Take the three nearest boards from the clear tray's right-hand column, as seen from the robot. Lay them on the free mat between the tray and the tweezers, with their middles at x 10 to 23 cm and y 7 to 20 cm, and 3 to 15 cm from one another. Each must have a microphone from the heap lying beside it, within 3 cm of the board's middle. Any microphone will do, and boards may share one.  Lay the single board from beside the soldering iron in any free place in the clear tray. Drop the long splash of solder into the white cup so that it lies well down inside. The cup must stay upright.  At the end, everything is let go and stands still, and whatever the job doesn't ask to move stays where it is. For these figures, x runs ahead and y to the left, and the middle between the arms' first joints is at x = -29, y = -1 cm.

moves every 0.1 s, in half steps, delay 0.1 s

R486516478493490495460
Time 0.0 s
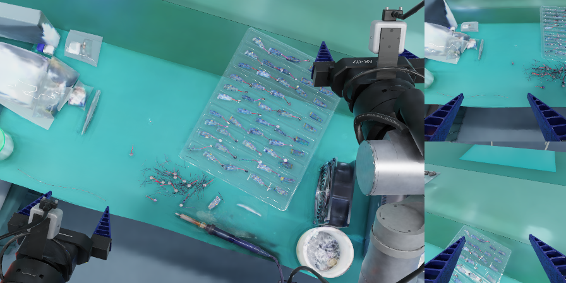C579 R559703332497556583600502502104e558695221 L441736275522558578596503471104e413673159

R472532458486480490460
R466538449484476489460e551496477
R466538447483474487460e559492477
R476530458486480488462
R472530460486482490479
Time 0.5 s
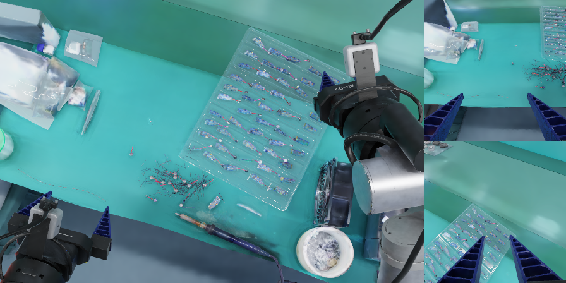C579 R552710321488566574598495520034e565694217 L441736275522558578596503471104e413673159

R469534453486478488494
R472530460488480492500e529492491
R474528460486480490500e531490494
R471534452483478487500
R473528462488482490500
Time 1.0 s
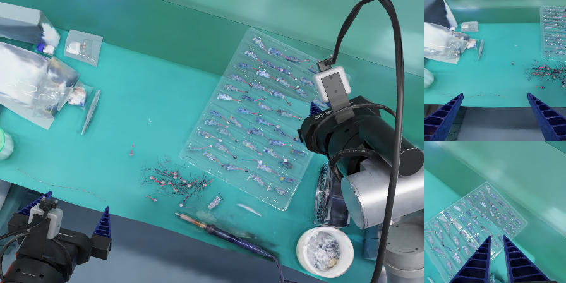C579 R545719310482576562592491538021e570693215 L441736275522558578596503471104e413673159

R473528462488480492500
R469534451484476489500
R474528460486482490500e523488504
R473528462488482492500e525486506
R471534454486476488500
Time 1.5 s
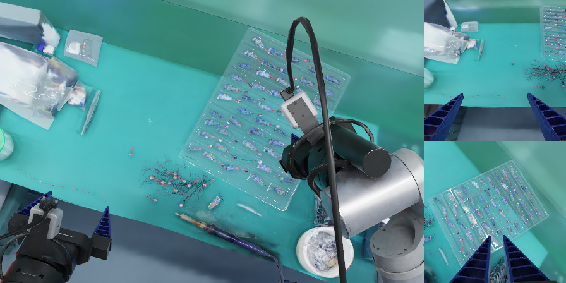C579 R537727300479585548583489555021e573692215 L441736275522558578596503471104e413673159

R474528460486480490500
R475528462486480490500
R469534453486476488500e517484517
R472530460488482490500e522482518
R477528462488480490500
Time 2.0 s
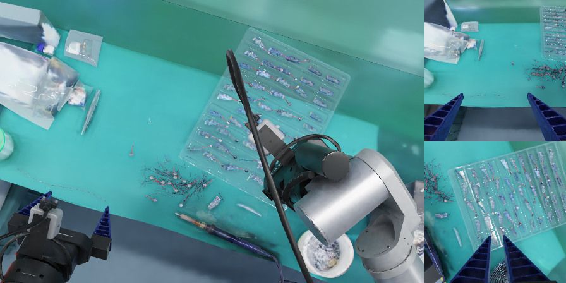C579 R530735289479592533569491571021e575690217 L441736275522558578596503471104e413673159

R471534454484476489500
R474530460486482490500
R476526466488484492500e507484527
R478526467488482492500e514478530
R485526472490484492500
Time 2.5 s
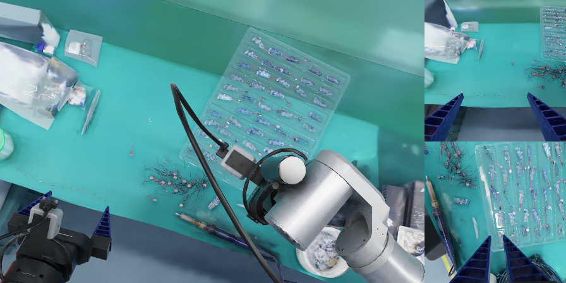C579 R523742278482597518556495583021e575688222 L441736275522558578596503471104e413673159

R488522478493488493500
R492512489495494497500
R495510493495494497500e512480522
R494512491495492497500e515476528
R499512492497492496500
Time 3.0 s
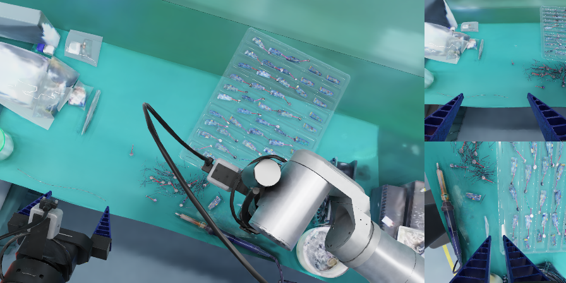C579 R520746274484598511549498587021e575685226 L441736275522558578596503471104e413673159

R497512492497496496500
R497512492497496496500
R495510493495494497500e504484522
R495510493495494497500e507478525
R502506500
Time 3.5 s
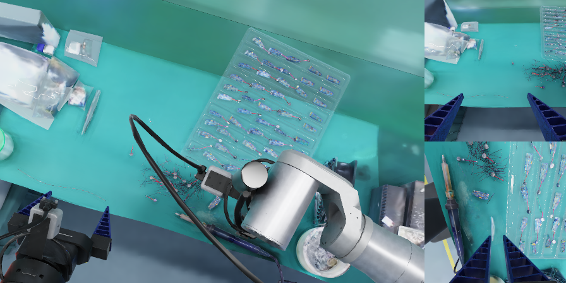C579 R518750272486599507543500590021e576683230 L441736275522558578596503471104e413673159

hold
hold
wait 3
R497506496
R497510494
R497512492500502500500
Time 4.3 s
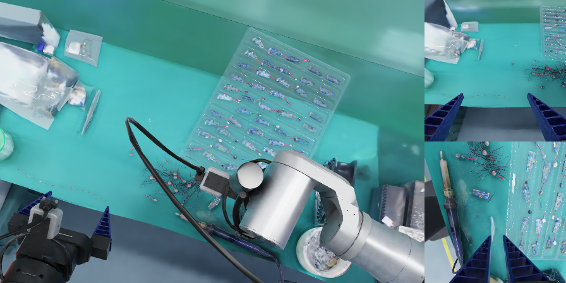C579 R518751271487599506543500590021e576681231 L441736275522558578596503471104e413673159

R495514493
R492514491500502502500e505494505
R492514491e507492505
R499510496
R500510500
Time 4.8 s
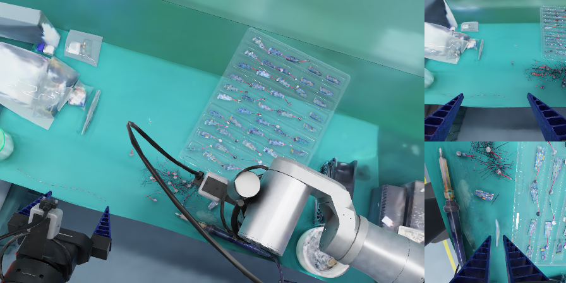C579 R517754269487599507544500590021e577681231 L441736275522558578596503471104e413673159

R500508500
R500508498
R498506498
R498506498
R498504498
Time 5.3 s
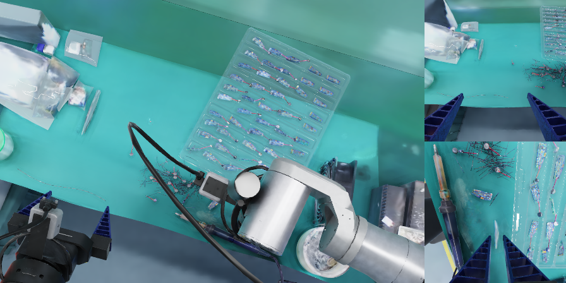C579 R518756270487599507544499590021e577681231 L441736275522558578596503471104e413673159

R498504498e501494508
R498506498e501494508
R500506500
R500500500
hold
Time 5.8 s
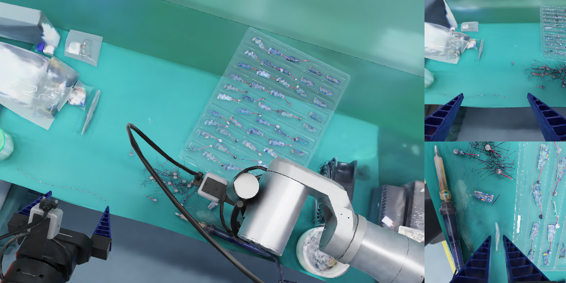C579 R517756270487599507544500590021e577681232 L441736275522558578596503471104e413673159

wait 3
R500502500
R500502500500500500480
R500502500500500500480
R500502498500500500491
hold
hold
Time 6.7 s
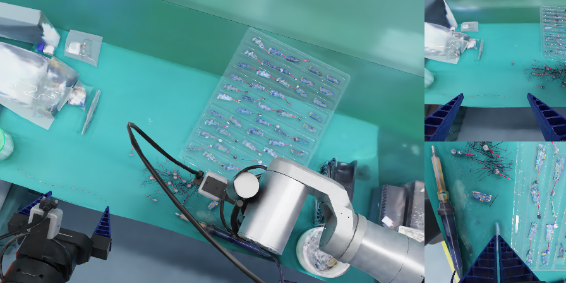C579 R517756270487599508544499590005e577680232 L441736275522558578596503471104e413673159

R499502496
R499502496
R497502496
R497502496
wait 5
R501480496498502500496
R505460493498506500496
R513440496500520500496
R521434490500530498496
R523432490500532498496
R522434488498532498496e529462515
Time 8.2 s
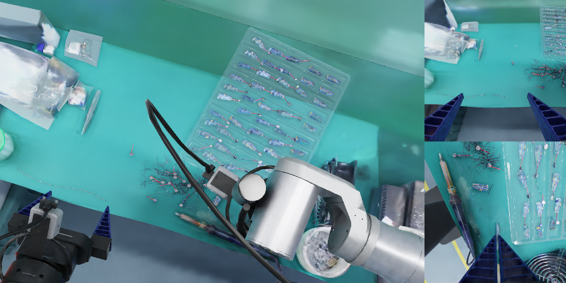C579 R521745267490599507559500581005e580678232 L441736275522558578596503471104e413673159

R528440485498532498496e535454516
R532446486502532498496
R537458479500532498496
R540468474498532498496e543462488
R550480471498534498496e551454481
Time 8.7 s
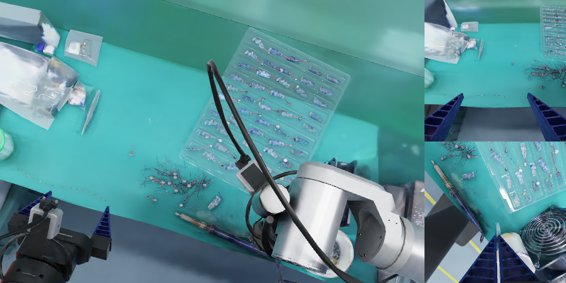C579 R530732261494600506582501558005e588671232 L441736275522558578596503471104e413673159

R554488470500530498496
R531496480500518500496
R525498483500514500496e528466487
R529498481500518498496e532456486
R535498479497516496496
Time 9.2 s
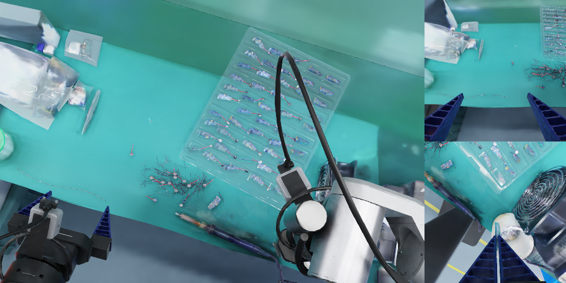C579 R541730255497600506593501538005e597662227 L441736275522558578596503471104e413673159

R521498484498512500496
R518500489500512500496
R515500491500510500496e517472491
R513498494500506500496e515470495
R513498494502504500496
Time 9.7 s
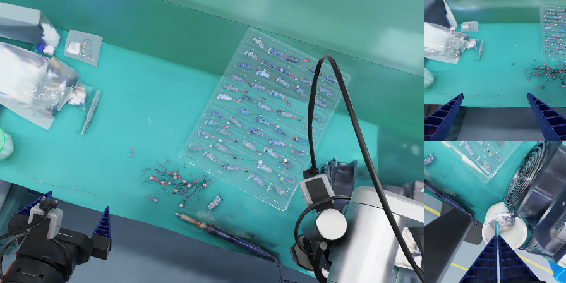C579 R546730251499600504596500527005e602656223 L441736275522558578596503471104e413673159

R509498492500506500496
R511500492500508500496
R511498496500506500496
R506498497
hold
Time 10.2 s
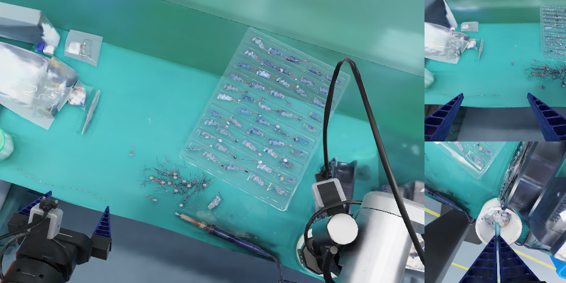C579 R549730249499600504598500522005e604653221 L441736275522558578596503471104e413673159

Re503490504
Re503490504
hold
hold
hold
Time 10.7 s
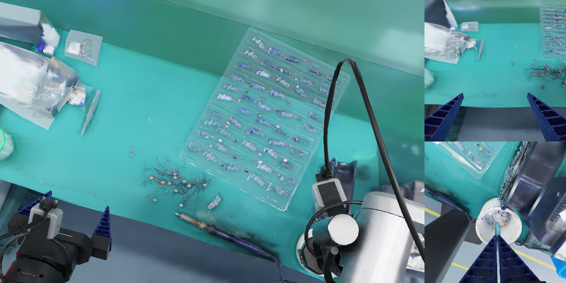C579 R549730249499600504598500522005e605652221 L441736275522558578596503471104e413673159

R503514504
R503530508
R503540504
R500536498
R499530496
R500524498
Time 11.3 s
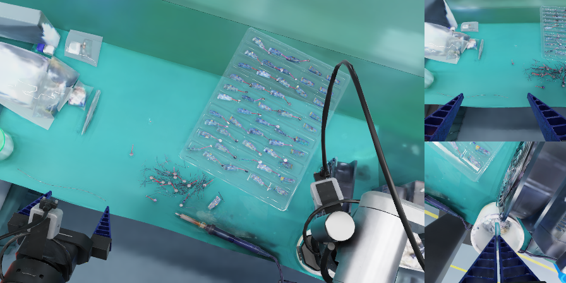C579 R550737251499600505598500522005e604655220 L441736275522558578596503471104e413673159

R500520498
R500518498
R498516498
R498516498
R500516498
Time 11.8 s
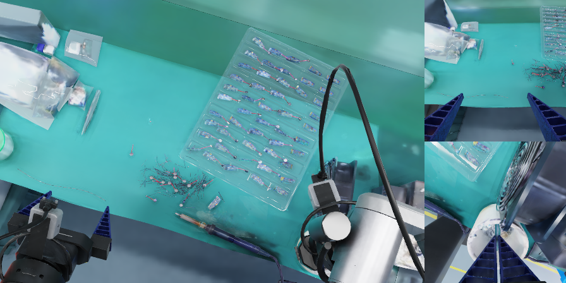C579 R550741250499600504598500522005e603657220 L441736275522558578596503471104e413673159

R500514498
R500508500500500500514
R498504500500500500512
R498502498500500500508
hold
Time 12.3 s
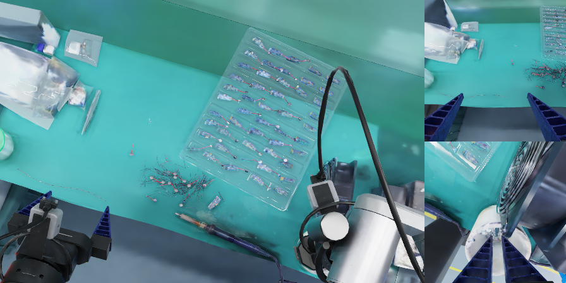C579 R550744250499600505598500522016e603659220 L441736275522558578596503471104e413673159

hold
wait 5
R500476502500504498500
R500454502499508496500
R497438509503510493500
R496436509503512491500
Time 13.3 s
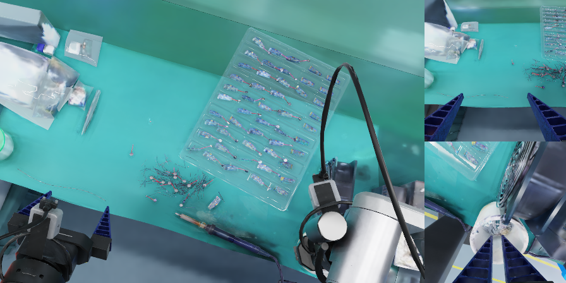C579 R550738250502600503598498517016e602658222 L441736275522558578596503471104e413673159

R475458519501518486500
R458482526503524481500
R452496527503526481508e427514590
R457502530500526480508e426498587
R468508534500526478505
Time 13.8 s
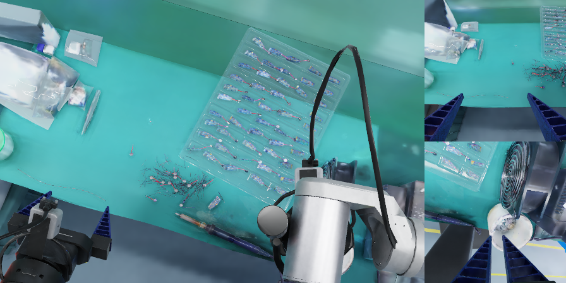C579 R541731254517599503599483496021e590661238 L441736275522558578596503471104e413673159

R474514535500528480500
R487530543500528480500e439496546
R499542551500528480500e443488543
R508526533502516487500
R509524527500514490500
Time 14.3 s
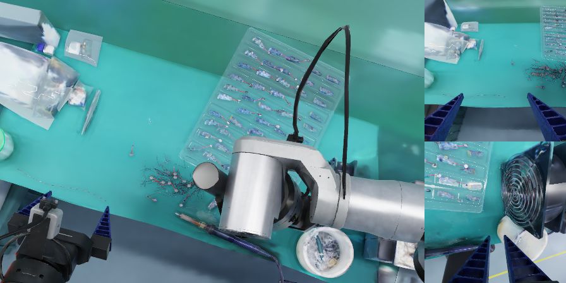C579 R537737264533594497591467474023e573661251 L441736275522558578596503471104e413673159

R510530531500516488500e467488522
R510530531500516490500e466480524
R511522526502512489500
R507518519501510492500
R505516515499508494500
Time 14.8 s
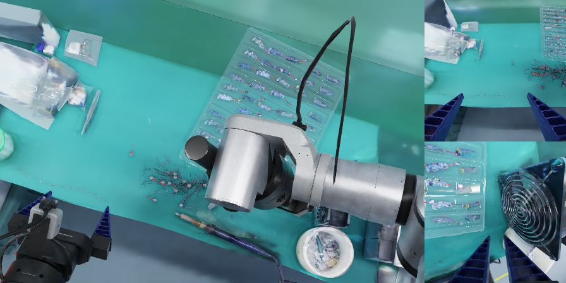C579 R538744270541591493584460463023e566659255 L441736275522558578596503471104e413673159

R505512515501508496500e480478516
R504510513501506496500e481472520
R509508515501504494500
R504510511499506496500
R502510512500506498500
